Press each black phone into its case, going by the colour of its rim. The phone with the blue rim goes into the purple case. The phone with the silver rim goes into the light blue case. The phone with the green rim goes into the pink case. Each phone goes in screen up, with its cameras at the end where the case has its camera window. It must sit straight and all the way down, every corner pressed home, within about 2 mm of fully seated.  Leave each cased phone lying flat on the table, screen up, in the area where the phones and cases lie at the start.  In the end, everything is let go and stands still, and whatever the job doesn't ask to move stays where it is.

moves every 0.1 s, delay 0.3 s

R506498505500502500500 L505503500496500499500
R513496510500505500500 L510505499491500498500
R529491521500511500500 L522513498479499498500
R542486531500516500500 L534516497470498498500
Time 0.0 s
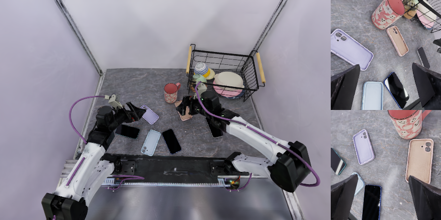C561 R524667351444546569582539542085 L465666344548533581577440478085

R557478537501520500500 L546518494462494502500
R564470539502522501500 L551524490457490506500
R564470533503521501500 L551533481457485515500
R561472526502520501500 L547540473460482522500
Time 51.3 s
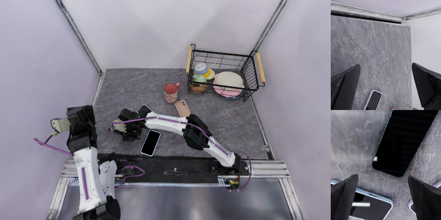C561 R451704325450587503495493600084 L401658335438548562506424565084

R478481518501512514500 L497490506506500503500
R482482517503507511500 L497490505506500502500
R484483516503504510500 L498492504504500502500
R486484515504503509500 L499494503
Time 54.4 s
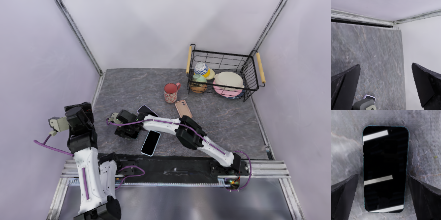C561 R439710331438577516526501597084 L400654337436542565508420560084

R498499502
R499500502
hold
hold
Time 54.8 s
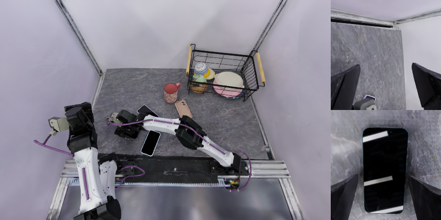C561 R439710331438576516526501597084 L400654337436542565508420560084

hold
hold
hold
hold
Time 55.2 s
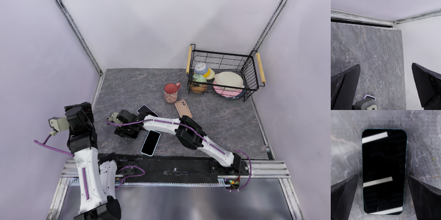C561 R438710332437576517526501596084 L400654337436542565508420560084

R500500500500499500460
R500500500500499500460
R500500499500499500460
R500500499500500500460
R500500499500500500460
R500500500500500500460
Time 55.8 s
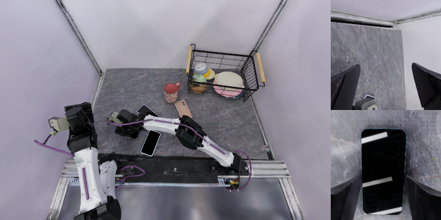C561 R438710332437576517527501596071 L400654337436542565508420560084

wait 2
R500495500
R500490500
R509479506500502499490
R518468512500505499490
R539462522499511499490
R557456531499517500490
R571454536500521502490
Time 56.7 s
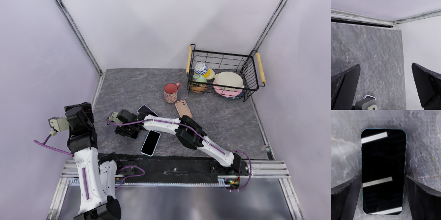C561 R439710332438576517527501596071 L400654337436542565508420560084

R573453538502524505490
R571459537503525506490
R568466535504526507490
R567473535504527506490
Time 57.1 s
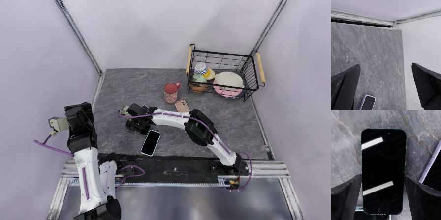C561 R459705339447581523541502591071 L400654337436542565508420560084

R569478535505528506490
R571481536505529505490
R572482536506530505490
R569485537506531504490
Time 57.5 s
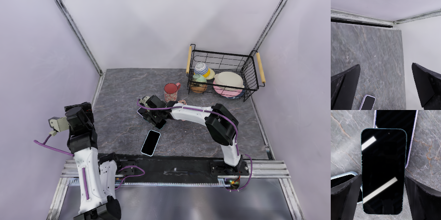C561 R485700349454582536563501578071 L400654337436542565508420560084

R568490538507531504490
R555498533506527503490
R545505528506523502490
R524506519506515502490
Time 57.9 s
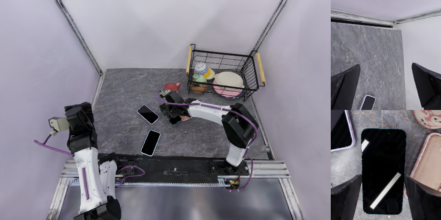C561 R509699358467581549583500556071 L400654337436542565508420560084

R509504513506509503490
R498498510506504503490
R495494509505503503490
R495493509505502503490
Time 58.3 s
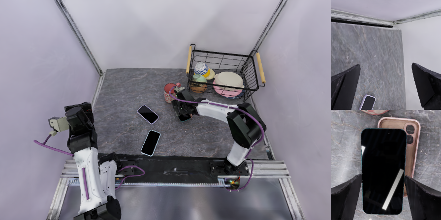C561 R525703364480581556593498536071 L400654337436542565508420560084

R496494507504502502490
R497495506503502501490
R497495505503502501490
R498495505502501501490
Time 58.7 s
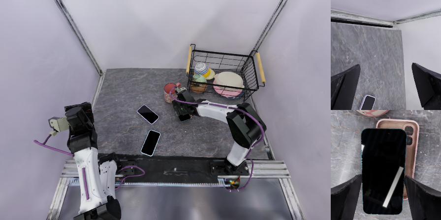C561 R525703365479579558594499535071 L400654337436542565508420560084

R497495505
R497496503
R498497503
R498497503
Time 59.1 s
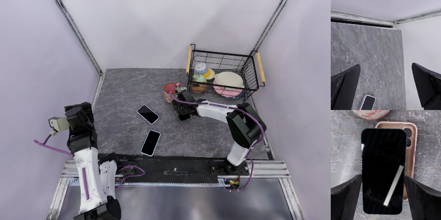C561 R525703366480578559594499534071 L400654337436542565508420560084

R498497502
R498497502
R498497502
R499498502
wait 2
R500502499
hold
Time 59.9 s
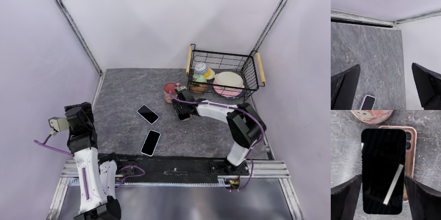C561 R524702367479577560594499534071 L400654337436542565508420560084

R500502499
R501502499
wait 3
R504503502
R508504506499501500490
R510506509
R511508510
R509511509
R506513507
R503513504
R502513502498498500490
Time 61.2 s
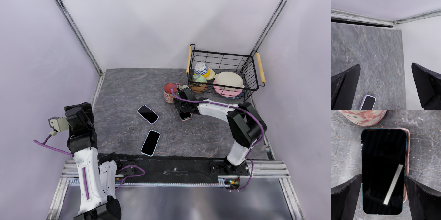C561 R527702369480577560595500532071 L400654337436542565508420560084

R502512500
R502512499
R501511498
R501510498
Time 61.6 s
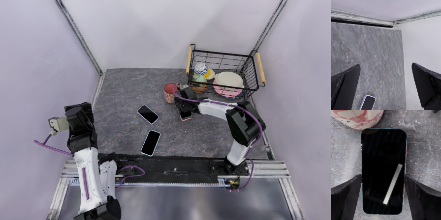C561 R528704371480577561595500532071 L400654337436542565508420560084

R502509498
R502509498
R502509497
R502509497
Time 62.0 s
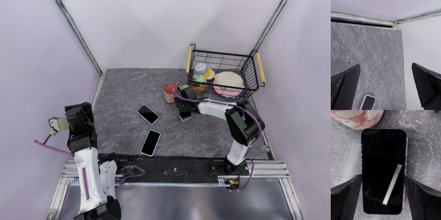C561 R528704371479577560595501532071 L400654337436542565508420560084

R503507497
R503505497
R502503498
hold
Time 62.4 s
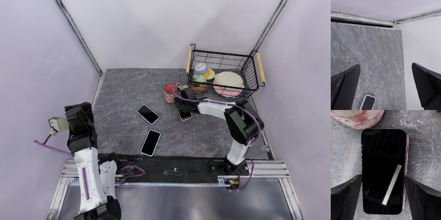C561 R527705371479577560595501533071 L400654337436542565508420560084

hold
hold
R501500500
hold
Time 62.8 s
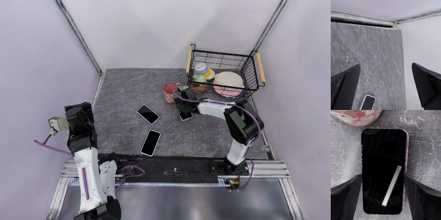C561 R528706370479578559594500533071 L400654337436542565508420560084

hold
R502500501
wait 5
R500499499500500500514
R500499499500500500510
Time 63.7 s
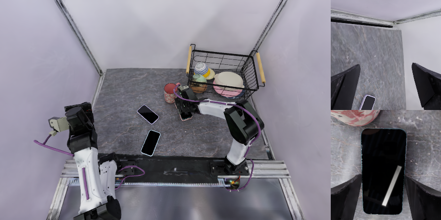C561 R529707371479578559594500533071 L400654337436542565508420560084

R500500500500500500509
R500500499
R501501498
R501501497
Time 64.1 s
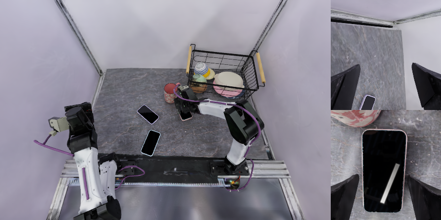C561 R528706371479578559594501533081 L400654337436542565508420560084

R501497497
R501493497
R501492497
R501490498
R500489499
R499489500
R499488501
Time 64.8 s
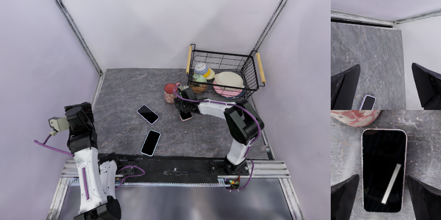C561 R529707371479578559594500533081 L400654337436542565508420560084

R498487502
R498487502
R498488502
R498490502
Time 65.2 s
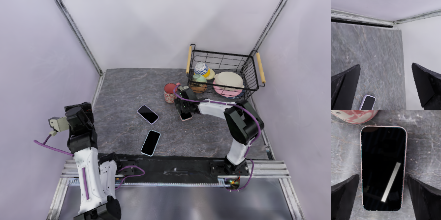C561 R529707370480579558594500533081 L400654337436542565508420560084

R499494501
hold
R501502499
R501502499
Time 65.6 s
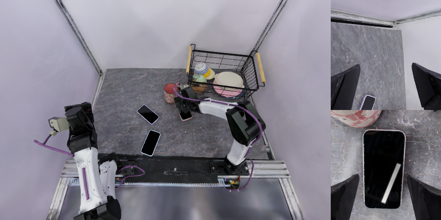C561 R529704371479578559594500533081 L400654337436542565508420560084

R500502500
hold
hold
hold
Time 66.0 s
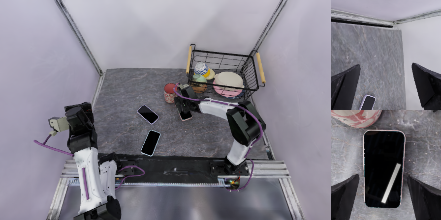C561 R529703371479578559594500533081 L400654337436542565508420560084

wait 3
R499501504502500500460
R497501508504500501460
R497506507504500501460
R498512507503501501487
R500519504502501500492
R502527500
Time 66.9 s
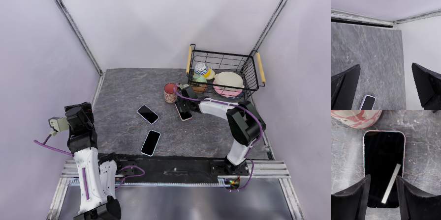C561 R528703371479577560594501533040 L400654337436542565508420560084

R504531496
R505530496
R505522498
R503516500
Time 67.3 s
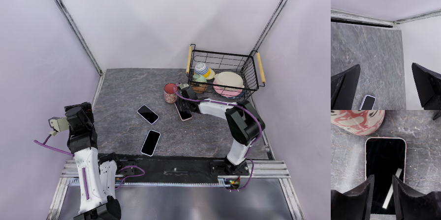C561 R527704373477575562594501533030 L400654337436542565508420560084

R504516498
R504517497
R505517496498500497500
R505517496498500497500
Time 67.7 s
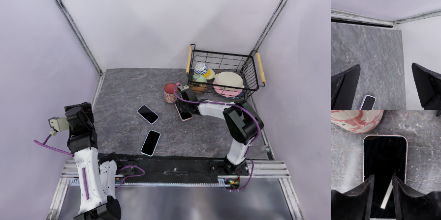C561 R527707373477574563595502533030 L400654337436542565508420560084

R505516496498500497500
R505515494497500497500
R505513493496500497500
R505511493496500497500
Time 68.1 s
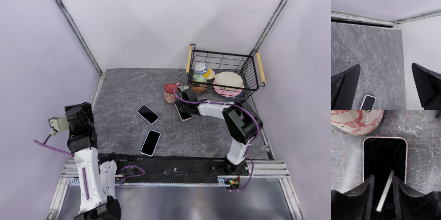C561 R527707374477573564595502532030 L400654337436542565508420560084

R504498494496500497500
R503486496496500497500
R503484496496500497500
R502482497497500498500
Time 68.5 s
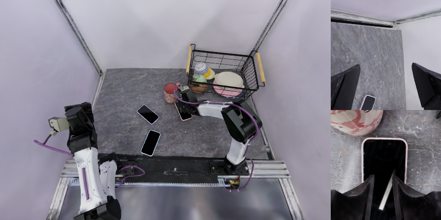C561 R527708374477573565595501532030 L400654337436542565508420560084

R500481499
R499481501
R498481502
R498481502
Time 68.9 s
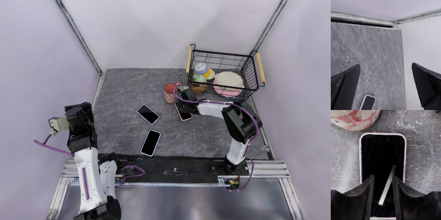C561 R528708372480576561595499532030 L400654337436542565508420560084

R498481502
R498481502
R498481503
R496482505503500503500
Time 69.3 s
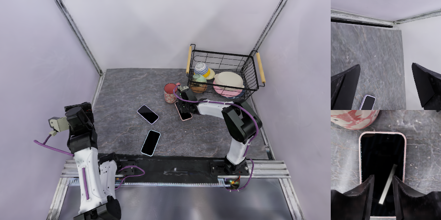C561 R529708372480577561595499532030 L400654337436542565508420560084

R494482508505500504500
R492483510505500504500
R493488508504500504500
R495493507503500503500
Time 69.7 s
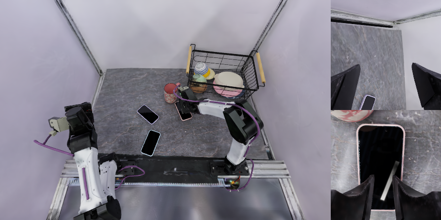C561 R530707370482579558595498532030 L400654337436542565508420560084

R497498504
R497500502
R497500502
R498500501
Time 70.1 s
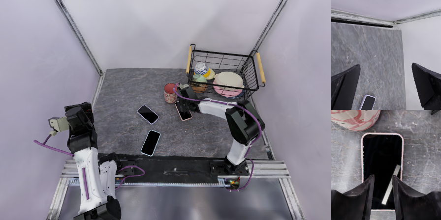C561 R529704372480577561595499532030 L400654337436542565508420560084

hold
R500502499
R500502499
R501503499
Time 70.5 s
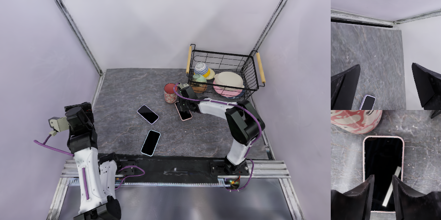C561 R528703373479576562595500532030 L400654337436542565508420560084

R501503498
R501503498
R501503498
R502493498499500499540
R503483497500500499540
R506462488500499499540
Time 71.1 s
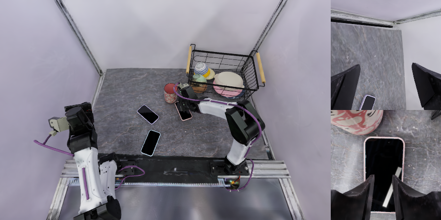C561 R528703373479576562595500533030 L400654337436542565508420560084

R508441481500499499517
R510438480500499500512
R510447481
R508477483497499497500
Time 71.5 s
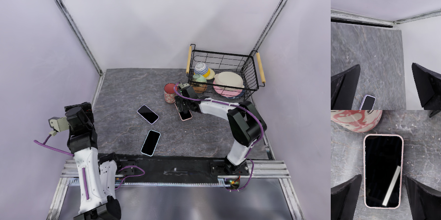C561 R529700371479576561595500533076 L400654337436542565508420560084

R507501485494499495500
R505510488493499495500
R502508492495499496500
R501506494496499497500
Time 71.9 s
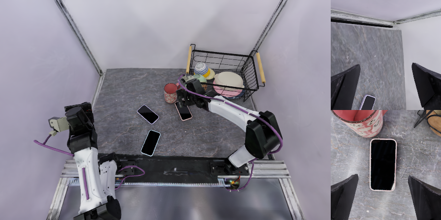C561 R530681369476572566594501533084 L400654337436542565508420560084

R500505495497499497500
R499504496497499498500
R498503498
R498502499
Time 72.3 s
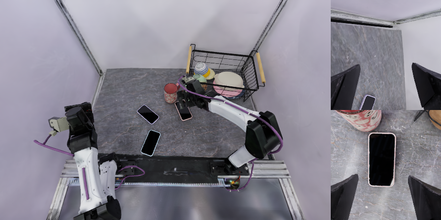C561 R532683367478574563594500533084 L400654337436542565508420560084

R498503500
R499504500
R499502500
hold
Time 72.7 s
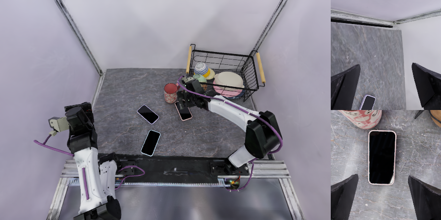C561 R532683367478576562594500533084 L400654337436542565508420560084

hold
hold
hold
hold
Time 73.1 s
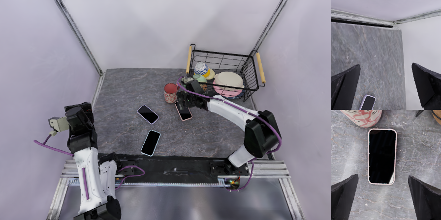C561 R531684366479576561594500533084 L400654337436542565508420560084

hold
hold
hold
hold
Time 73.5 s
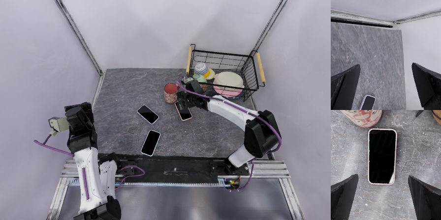C561 R531684366479576561594500533084 L400654337436542565508420560084

hold
hold
hold
hold
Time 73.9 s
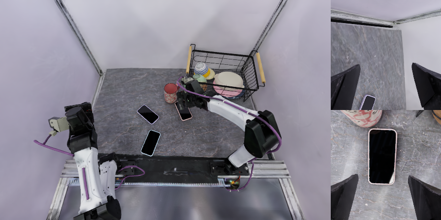C561 R531684366479576561594500534084 L400654337436542565508420560084

done
